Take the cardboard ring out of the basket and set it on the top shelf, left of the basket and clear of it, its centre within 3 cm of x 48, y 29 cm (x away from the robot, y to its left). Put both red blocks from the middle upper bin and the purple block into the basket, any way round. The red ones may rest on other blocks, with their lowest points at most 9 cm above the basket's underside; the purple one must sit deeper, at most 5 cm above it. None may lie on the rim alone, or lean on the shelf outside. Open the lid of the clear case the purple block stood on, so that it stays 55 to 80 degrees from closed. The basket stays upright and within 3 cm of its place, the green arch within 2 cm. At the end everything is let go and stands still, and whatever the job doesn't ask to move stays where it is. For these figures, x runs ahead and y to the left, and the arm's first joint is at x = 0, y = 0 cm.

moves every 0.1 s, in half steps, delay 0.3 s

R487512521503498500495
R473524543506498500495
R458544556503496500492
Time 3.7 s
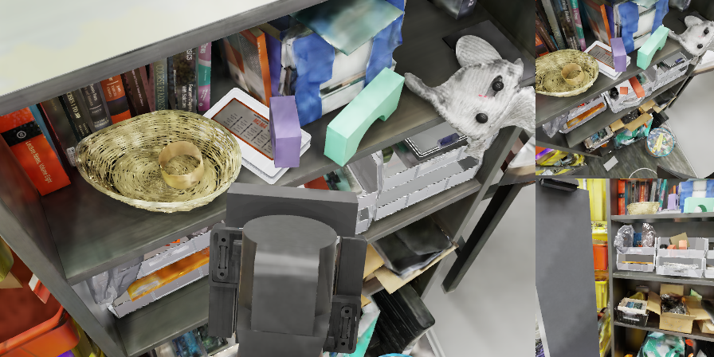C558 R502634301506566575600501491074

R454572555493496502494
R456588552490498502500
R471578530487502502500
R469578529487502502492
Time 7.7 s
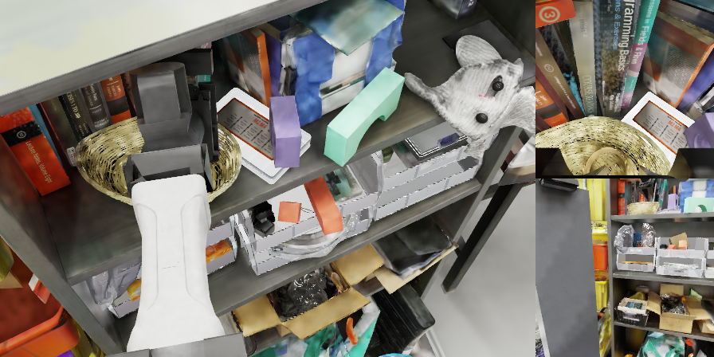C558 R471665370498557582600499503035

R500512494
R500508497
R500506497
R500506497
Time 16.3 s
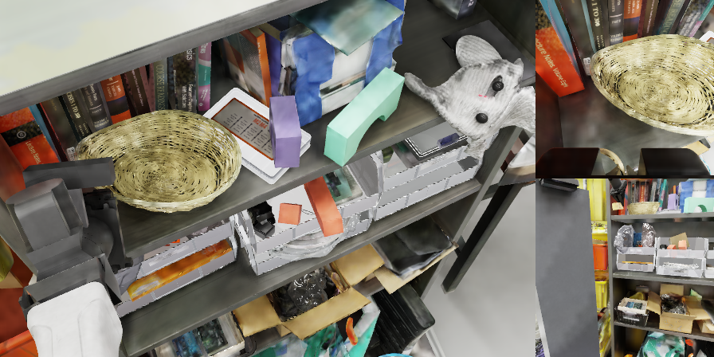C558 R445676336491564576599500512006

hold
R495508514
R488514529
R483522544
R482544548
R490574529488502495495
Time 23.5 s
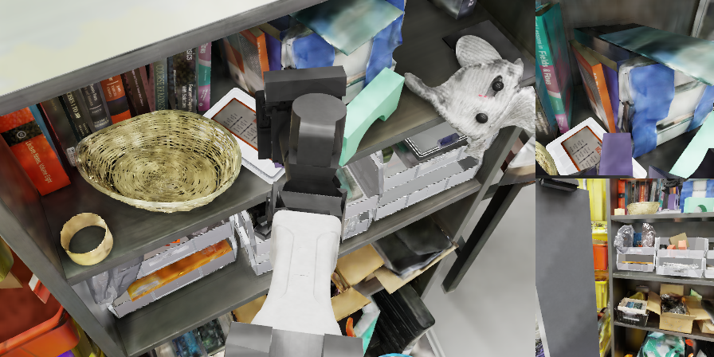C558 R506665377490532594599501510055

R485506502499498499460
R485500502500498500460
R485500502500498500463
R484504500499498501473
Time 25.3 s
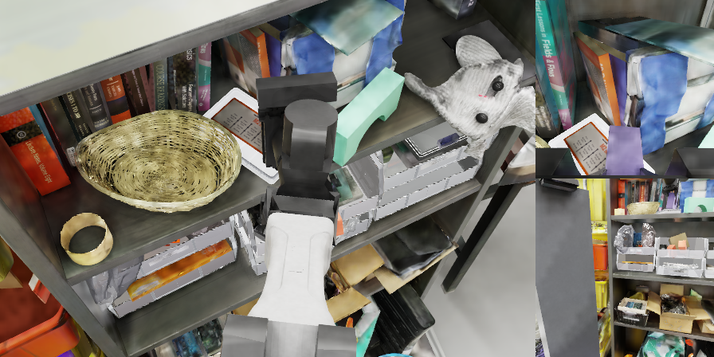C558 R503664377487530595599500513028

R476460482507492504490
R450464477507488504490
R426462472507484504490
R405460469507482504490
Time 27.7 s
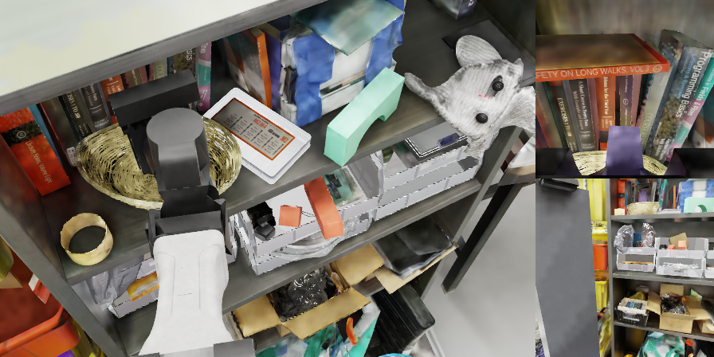C558 R458656370459518589591501541027

R508472485
R508472485
R506470490
R502472494
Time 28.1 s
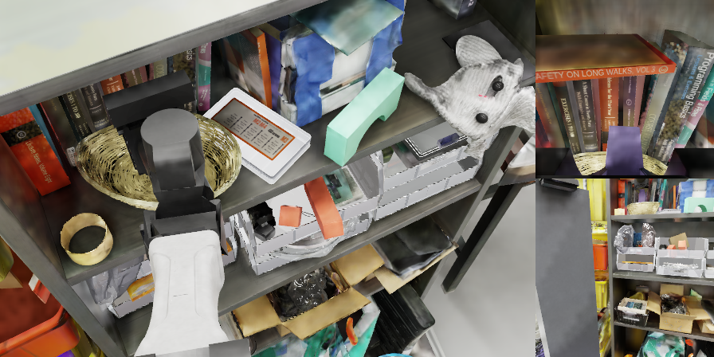C558 R457656370459518590591500541027

R503484497
hold
R501510499
R501510499
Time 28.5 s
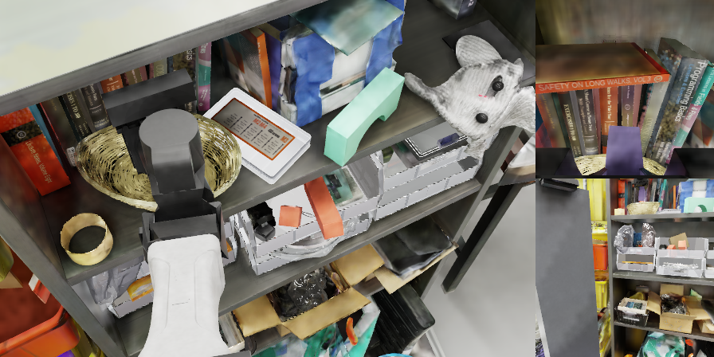C558 R458651369461515591592500540027

R500508500
R500506500
R500506500
R500506500
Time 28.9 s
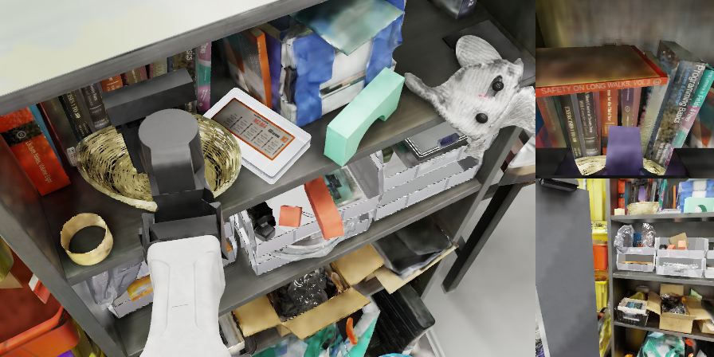C558 R458651368461516591592501540027

R500506500
R500506500
R500504500
R500504500
R500504500
R500504500
hold
R500504500
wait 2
R500526503490498496490
R500548503481498491490
R501568508475498489490
R501572520475500486490
R500550521485500487490
R500546518491498489490
R500544516495498490490
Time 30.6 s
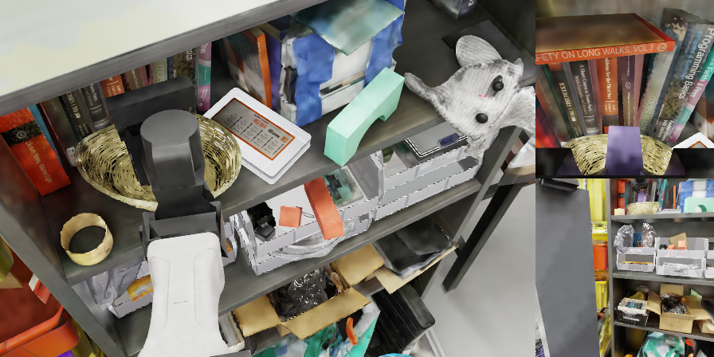C558 R458662366461533586592504540027

R500544516498498493490
R499550510500498494490
R499536510502498494529
R500526506501498496529
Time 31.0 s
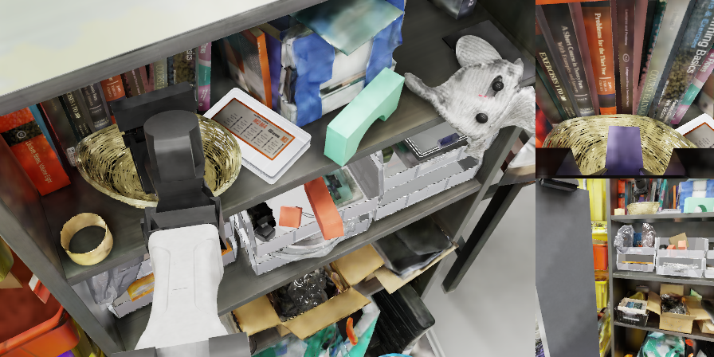C558 R459670366463540584592504539026

R500526503500498494527
R500528500498498496506
R500528500
R500530500
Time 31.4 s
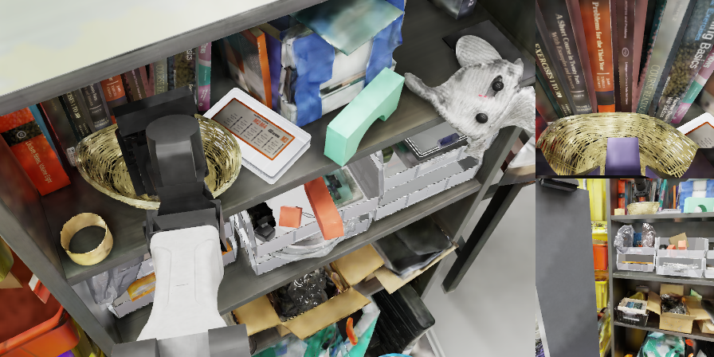C558 R459671367462538584592503540057

R500528500
R500520500
R500508500
R499472501509500502500
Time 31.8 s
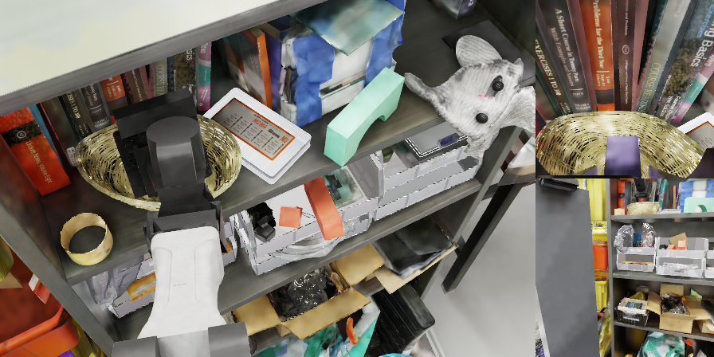C558 R459673367462539584592502540055

R499442501516500506500
R504418490519500509500
R509392481520502510500
R526380464519504509500
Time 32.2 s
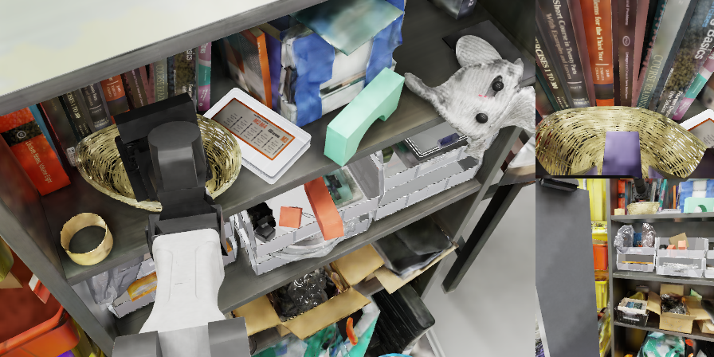C558 R459675368462538585592501540055

R543376455517504507500
R555400444512506508500
R567426442507508507500
R573446439503508505500
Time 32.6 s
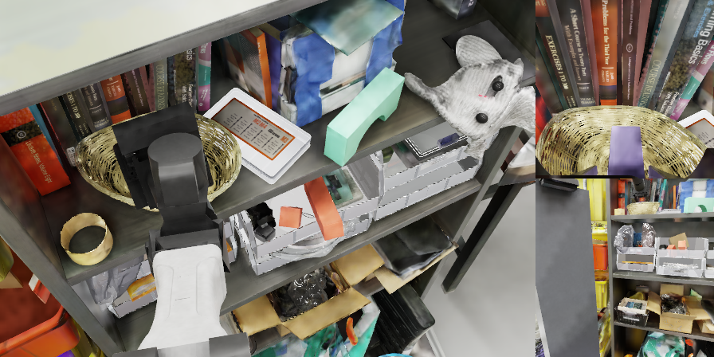C558 R460668361462534586592500540055

R550452459504506504500
R546448458506504502500
R549448450506504502500
R562450440504504501500
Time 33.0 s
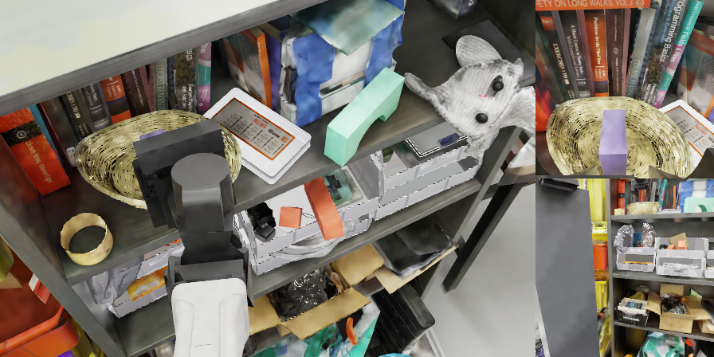C558 R471665352466535587593501536055

R551450460506504502500
R553462464504504501500
R559476461503502500500
R570486455501504499500
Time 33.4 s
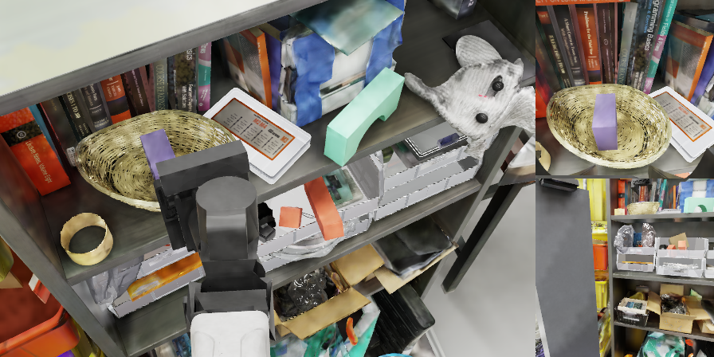C558 R478664344469537588595501532055

R577496467
R573504482503502500500
R570512490
R565524502504498501500
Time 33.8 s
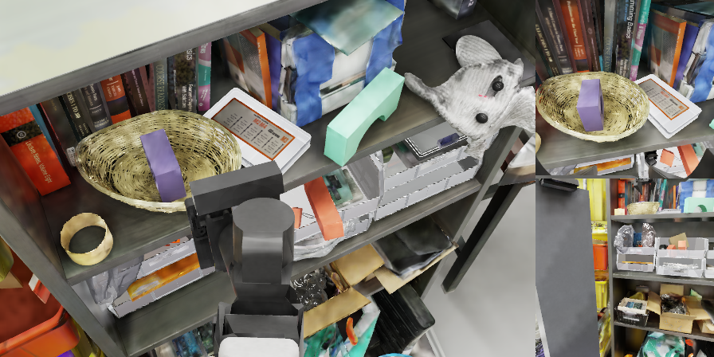C558 R488667338473540588596502529055

R563548505500498500500
R558562506
R541540505
R543530509499498501500
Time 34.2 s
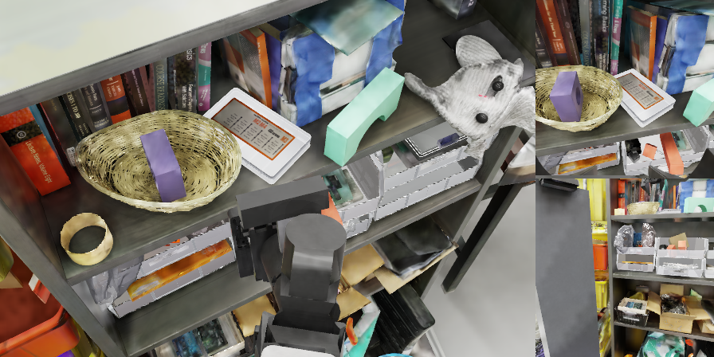C558 R500672338475538589596501527055

R549526517
R561534525
R551514527
R550510531507500498500
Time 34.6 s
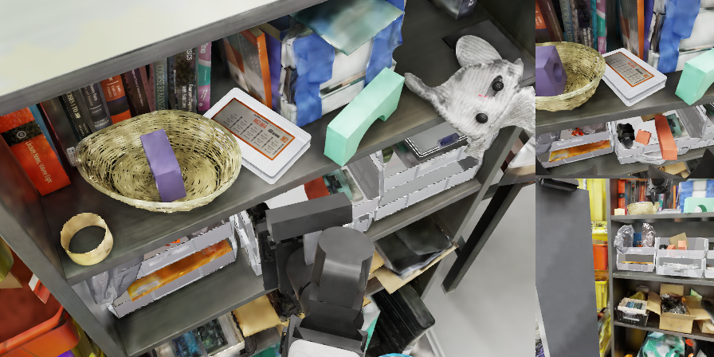C558 R506683337474542587596503527055

R552508538510498498500
R565522541510500498500
R554514529507500498500
R547518531507500498500
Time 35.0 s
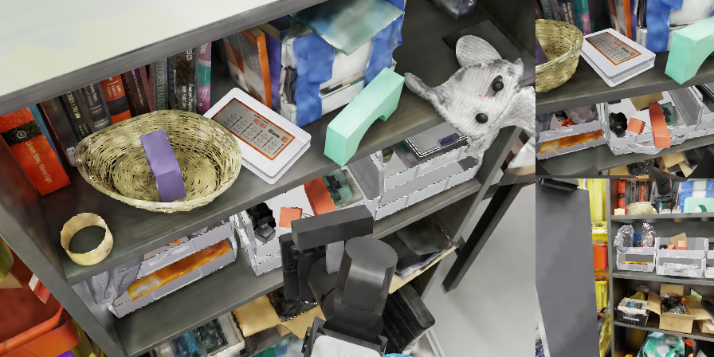C558 R513692339475544586596503526055

R545520543511498497500
R551532548513500498500
R545522534508502499500
R538528536508502499500
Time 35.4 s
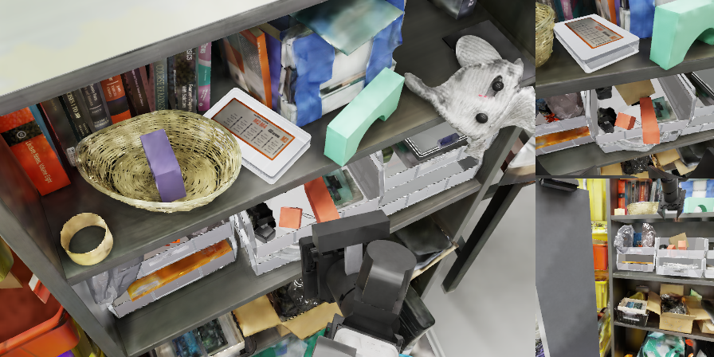C558 R519700343476543587597502526055

R534528549514500496500
R536538556514500496500
R528528538508500499500
R522528538510502498500
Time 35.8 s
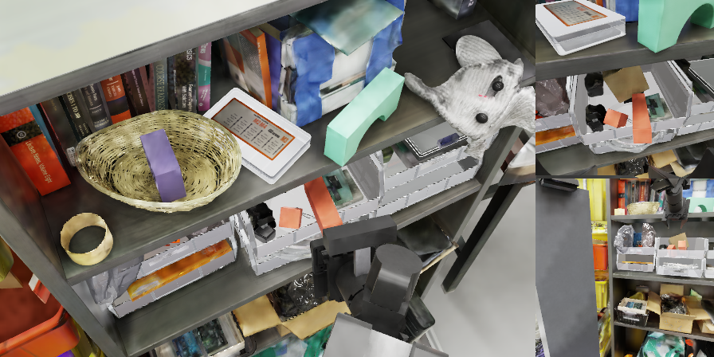C558 R524710347477541588597501525055

R521520548515502498500
R520524553515502498500
R518528543510504498500
R515514535508504499500
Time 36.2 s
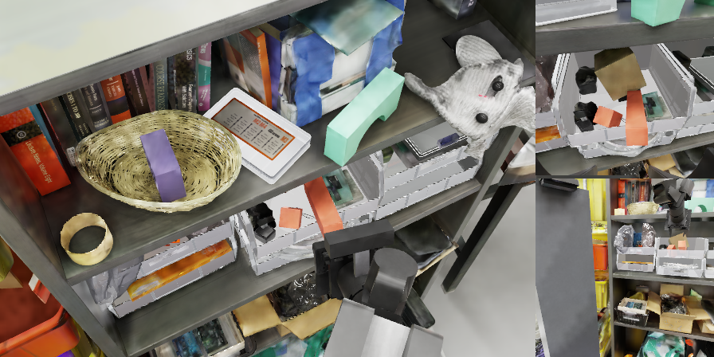C558 R526719352478539589597498525055

R512504535508504499500
R509494538510502501500
R507494538510502501500
R505496534509502502500
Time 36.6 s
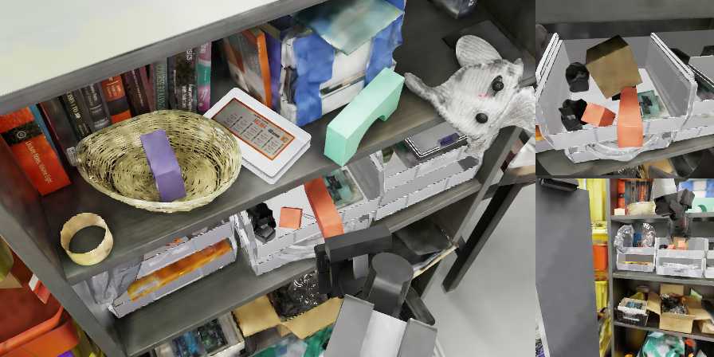C558 R527726354479538590597497524055

R505496531507502501500
R506496529506502502500
R506494529507502501500
R506490529509504502500
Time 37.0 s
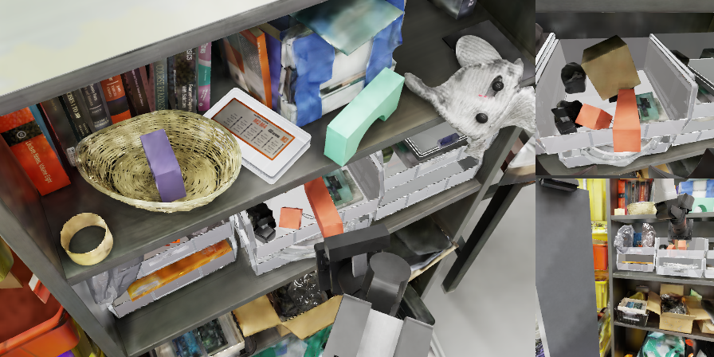C558 R527729357479536591597496524055

R504488525506504502500
R504484522506502502500
R506480524506502502500
R507480522506502502500
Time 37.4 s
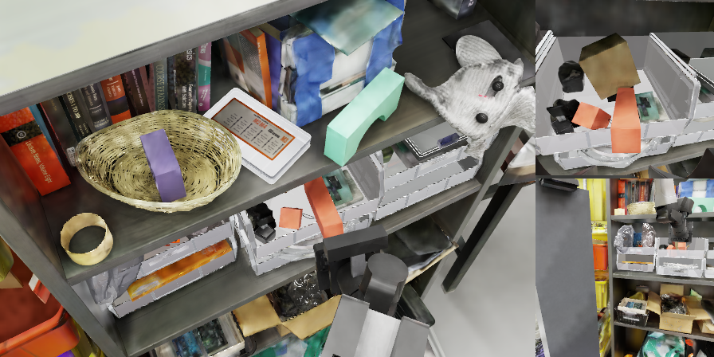C558 R527731358480535591597495524055

R505480521506502502500
R505484515
R502492510
R500496506
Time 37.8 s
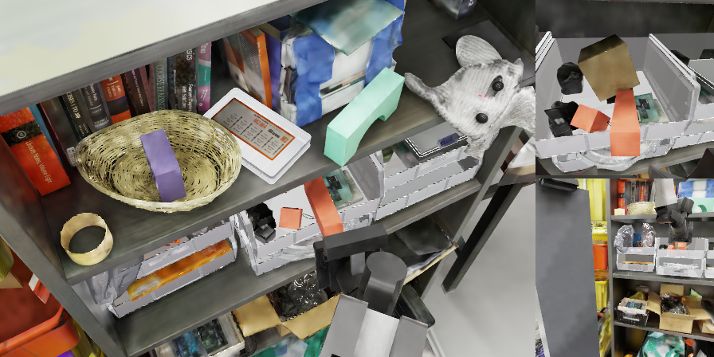C558 R528730360480533592597495523055

hold
hold
hold
R491500519486500495500
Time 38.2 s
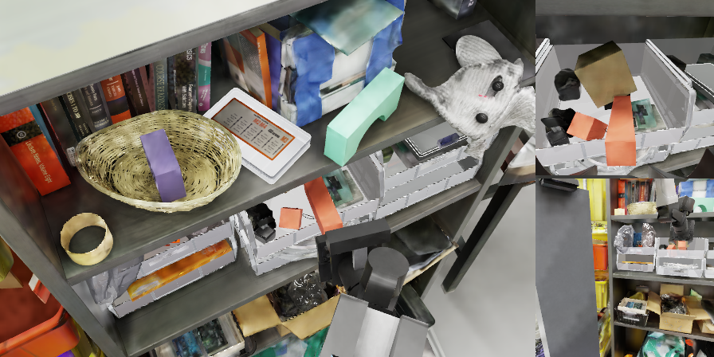C558 R528729361480532593597495522055

R482498538472500489500
R482494559481498486500
R490484574497498482500
R503498572505500486495
R504532549499502492495
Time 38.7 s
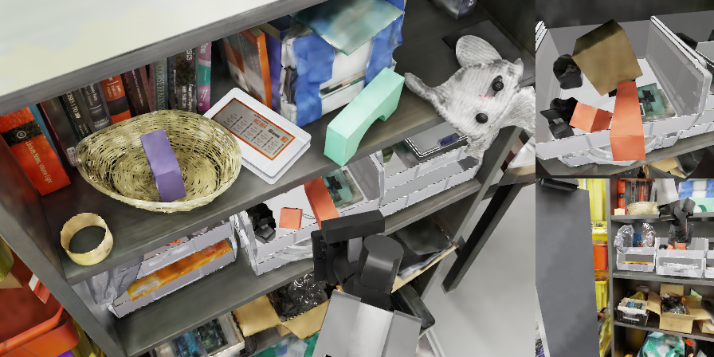C558 R524733363479547586597500523055

R504542517494502495460
R504532498496500496460
R505510497498500496465
R505506497498500496474
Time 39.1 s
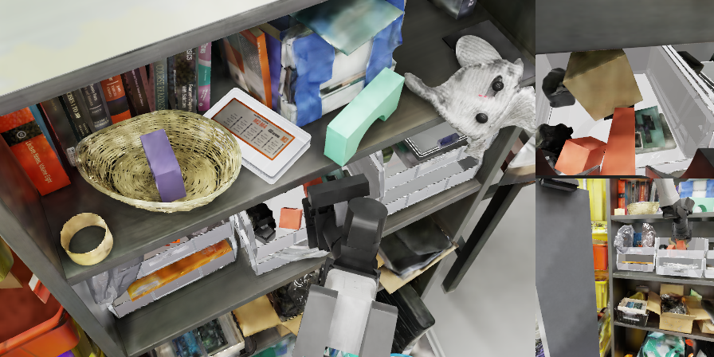C558 R524732375481544588597495523042

R505506497498500496474
R505506497498500496474
R505506497
R503506497
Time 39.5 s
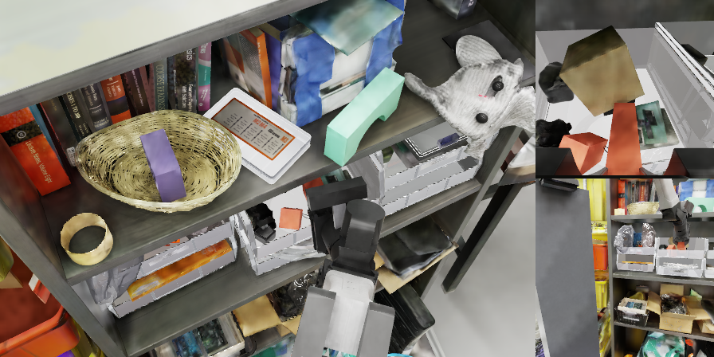C558 R524734375482545587597495523027

R503506497
R503506497
R505482507507500498490
R509456516514500496490
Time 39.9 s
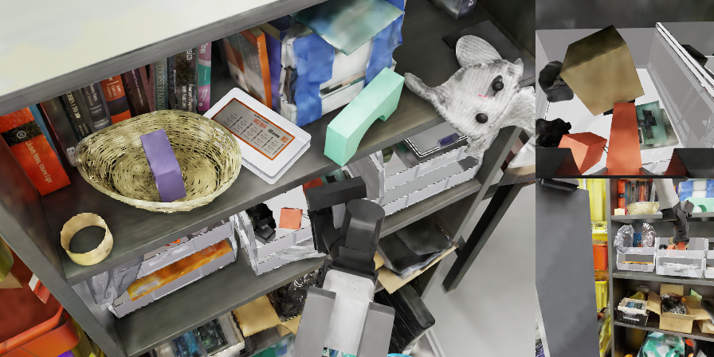C558 R524734375482546587597494524027

R513442506517500496490
R517432493517500499490
R520428462512498505490
R525408450512498508490
